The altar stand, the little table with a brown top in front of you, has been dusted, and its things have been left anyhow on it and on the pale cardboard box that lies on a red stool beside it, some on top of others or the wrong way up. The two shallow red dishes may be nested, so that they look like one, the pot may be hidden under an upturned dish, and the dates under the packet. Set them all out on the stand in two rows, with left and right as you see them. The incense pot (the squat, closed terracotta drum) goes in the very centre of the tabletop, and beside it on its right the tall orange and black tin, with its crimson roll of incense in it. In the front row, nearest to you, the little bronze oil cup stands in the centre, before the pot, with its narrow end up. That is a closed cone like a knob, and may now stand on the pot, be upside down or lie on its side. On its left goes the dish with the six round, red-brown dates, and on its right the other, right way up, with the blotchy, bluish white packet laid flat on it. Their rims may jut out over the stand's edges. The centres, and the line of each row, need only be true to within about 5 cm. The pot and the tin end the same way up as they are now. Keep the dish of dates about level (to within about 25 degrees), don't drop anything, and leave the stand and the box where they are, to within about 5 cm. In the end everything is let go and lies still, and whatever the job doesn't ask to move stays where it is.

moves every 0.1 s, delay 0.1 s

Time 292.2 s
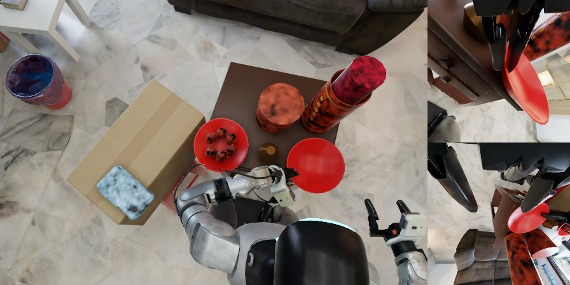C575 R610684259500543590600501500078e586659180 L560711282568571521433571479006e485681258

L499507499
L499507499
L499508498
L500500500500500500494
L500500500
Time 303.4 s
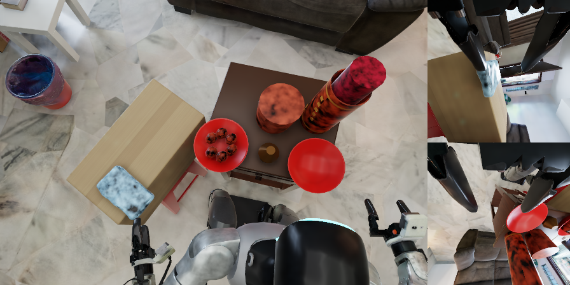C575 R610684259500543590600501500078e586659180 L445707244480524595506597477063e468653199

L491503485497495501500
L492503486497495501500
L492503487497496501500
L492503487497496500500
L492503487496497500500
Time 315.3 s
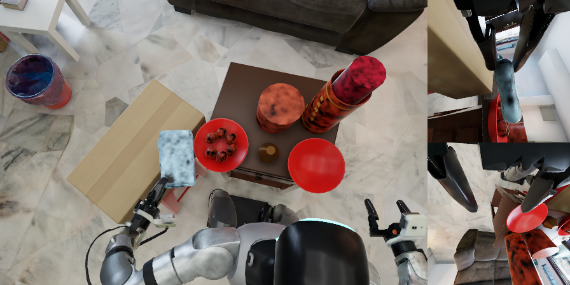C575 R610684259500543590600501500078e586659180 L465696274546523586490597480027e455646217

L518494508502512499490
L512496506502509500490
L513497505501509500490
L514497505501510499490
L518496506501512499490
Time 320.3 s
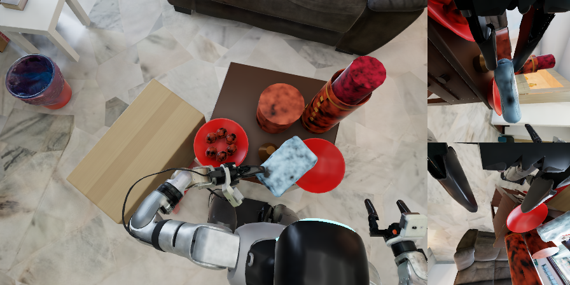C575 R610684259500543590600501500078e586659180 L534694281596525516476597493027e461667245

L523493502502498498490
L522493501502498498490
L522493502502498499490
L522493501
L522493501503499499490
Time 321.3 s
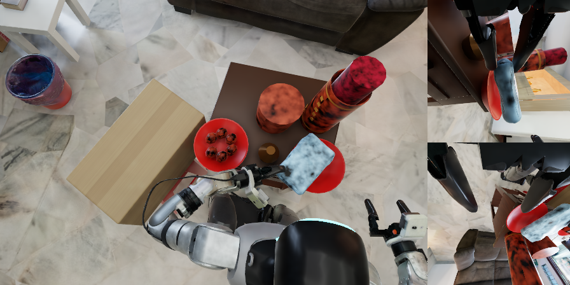C575 R610684259500543590600501500078e586659180 L549696282593527525475596489027e469677245

L518493500504500499490
L517492500504500499490
L516492500503500499490
L515492500503500498490
L512491500503501498490
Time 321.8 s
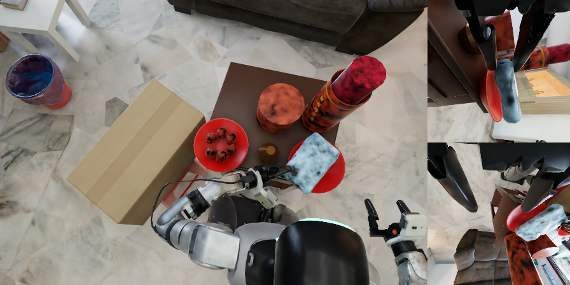C575 R610684259500543590600501500078e586659180 L553697282592528528474596489027e473680245

L510493500503502498490
L508495500503502498490
L508496500503502498490
L508494500504502497490
L508494499503502497490
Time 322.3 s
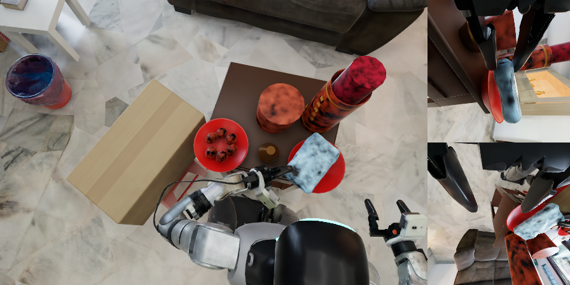C575 R610684259500543590600501500078e586659180 L554699282591529529473596489027e474681245

L509494499503502497490
L509494499503502497490
L508494499503502498490
L508494500503502497490
L508494499503502497490
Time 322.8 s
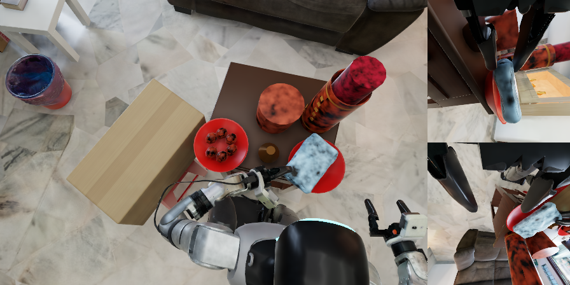C575 R610684259500543590600501500078e586659180 L554701282591529529473596489027e474681245

L508494499503502497490
L509493499503502497490
L509494499503502498490
L508494499503502498490
L508494499503502498490
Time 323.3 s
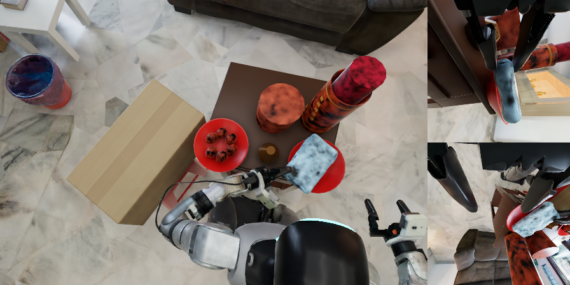C575 R610684259500543590600501500078e586659180 L555703282591529529473596489027e475681244

L508492499503502497490
L507492500503502498490
L507491500503502498490
L507490499503502498490
L507490499503502498490
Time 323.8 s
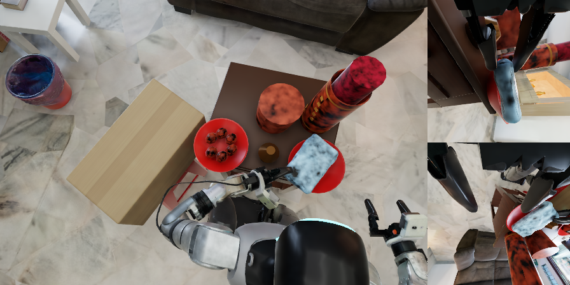C575 R610684259500543590600501500078e586659180 L555703282591528529474596489027e476682244

L506492499502502498490
L504494500
L502497500
L501498500
hold
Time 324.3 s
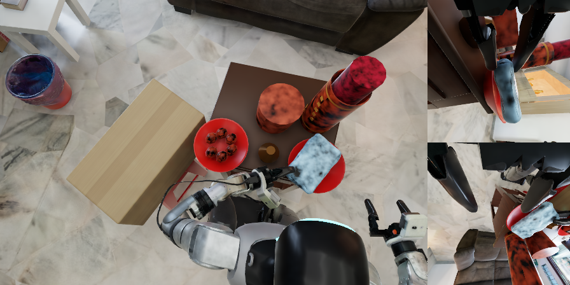C575 R610684259500543590600501500078e586659180 L556701282592527528474596492027e476682245

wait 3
L501501500
L501503500
L501504501
L500506502
L500505501
L500505500
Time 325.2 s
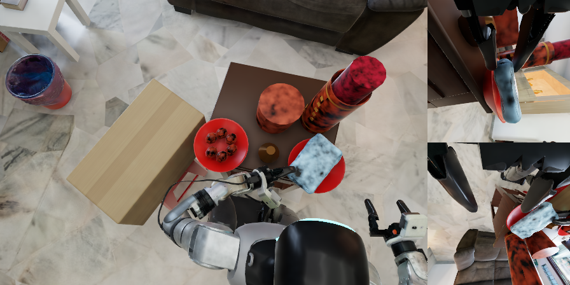C575 R610684259500543590600501500078e586659180 L557702283592526528475596491027e477682246

L500505501
L501506501
L501506501
L500505501
L499505501
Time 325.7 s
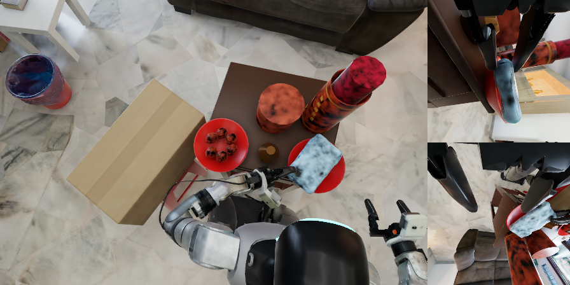C575 R610684259500543590600501500078e586659180 L557703283592526528475596491027e477682246

L499506500
L500506500
L500507500
L499508500
L498509500
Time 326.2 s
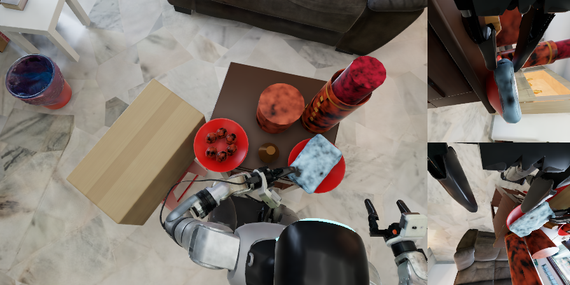C575 R610684259500543590600501500078e586659180 L558704283593525528476597492027e478683246

L498510500
L498510500
L498511499
L498512499
L497513499499500503490
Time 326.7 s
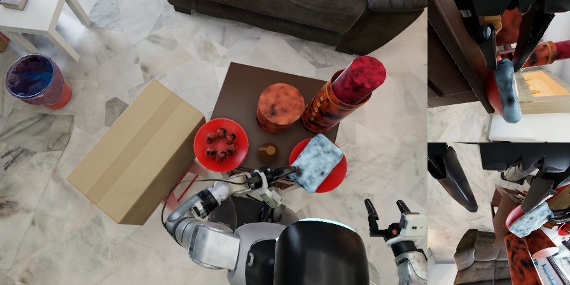C575 R610684259500543590600501500078e586659180 L558704283593522529479597492027e479683246

L497514499499500504490
L500500500500500500490
hold
hold
L498502501
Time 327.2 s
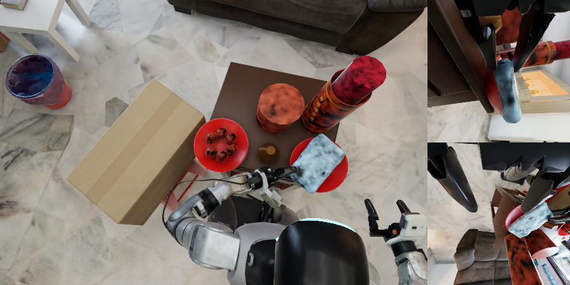C575 R610684259500543590600501500078e586659180 L559704283594521528480598493027e479683246

L498502501
L498502501
L498502500500500500514
L498502500500500500511
L496502499500500500521
L495503499499500501513
L490502497500500501507
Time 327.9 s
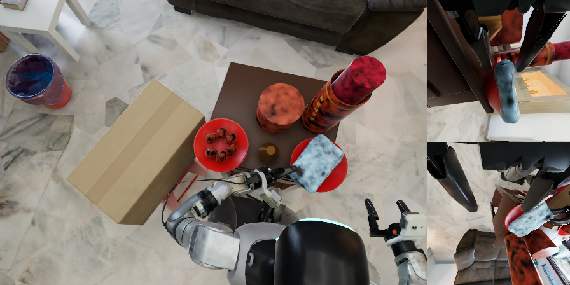C575 R610684259500543590600501500078e586659180 L558705283594521528480598493048e478683246

L487500496
L485499495
L488498496
L483490494500500499528
L477481493500500499528
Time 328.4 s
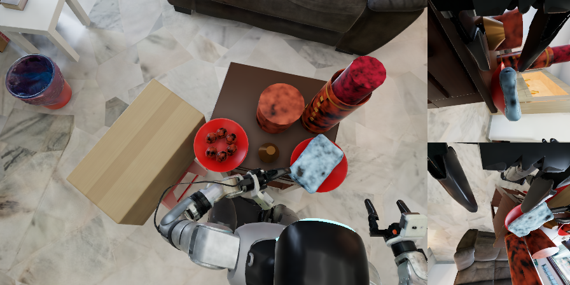C575 R610684259500543590600501500078e586659180 L551705281593522529479598493060e472679243

L475466492500500499517
L478455493
L483456494
L486462496
L492478499
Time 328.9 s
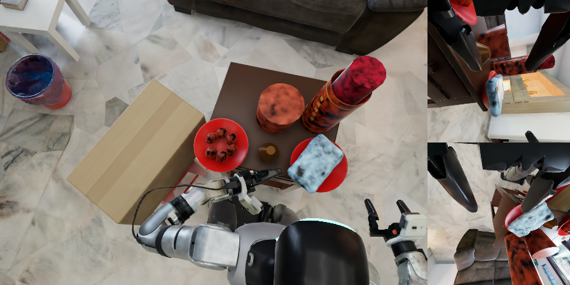C575 R610684259500543590600501500078e586659180 L541690278594521528480598493077e463672240

L496490501
L499498501
hold
hold
hold
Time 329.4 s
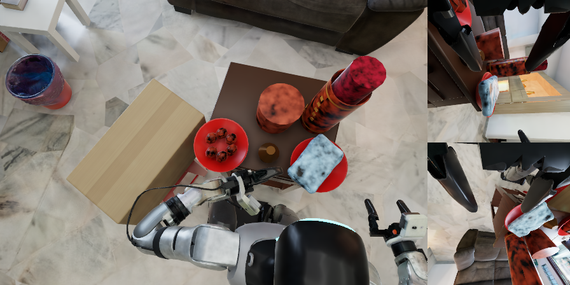C575 R610684259500543590600501500078e586659180 L541687278594520528481598493077e461669239

hold
hold
hold
hold
hold
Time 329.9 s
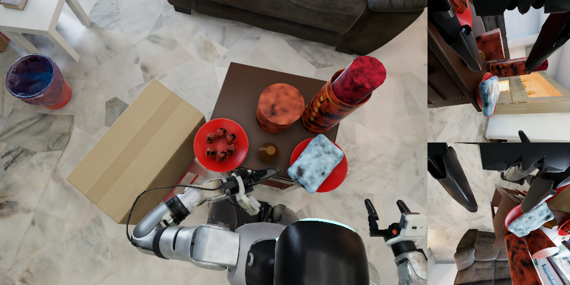C575 R610684259500543590600501500078e586659180 L541687278594521529481598493077e461669239

hold
hold
hold
hold
hold
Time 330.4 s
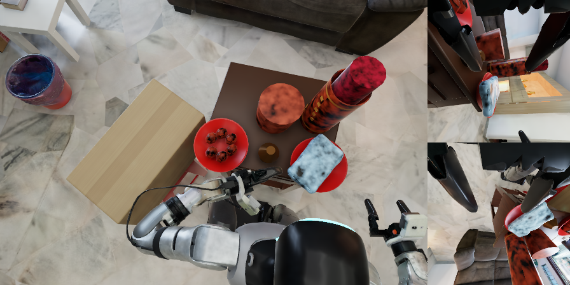C575 R610684259500543590600501500078e586659180 L540687278594521529481598493077e461669239

hold
hold
hold
hold
hold
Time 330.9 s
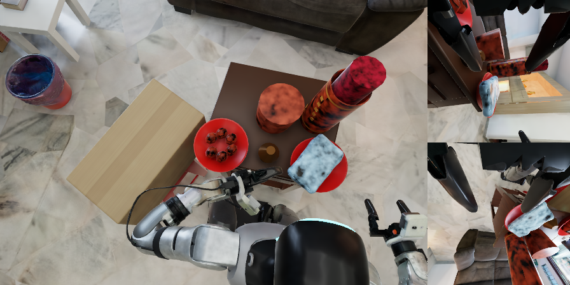C575 R610684259500543590600501500078e586659180 L540687278594521529481598493077e461669239

done
